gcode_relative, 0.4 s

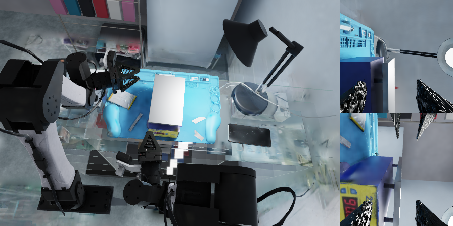R 185 26 98, 99 12 -7, 7 2 100, 44. L 401 94 115, 38 -92 -8, 0 -9 100, 51. Camera -9 2 714, 42 -5 -91, 6 -100 8

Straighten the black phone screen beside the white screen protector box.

T1 G91 G1 X0.0 Y0.0 Z0.0 A0.0 B0.0 C0.0 S44.7
T2 G91 G1 X1.1 Y77.3 Z31.0 A20.3 B-9.5 C13.7 S68.8
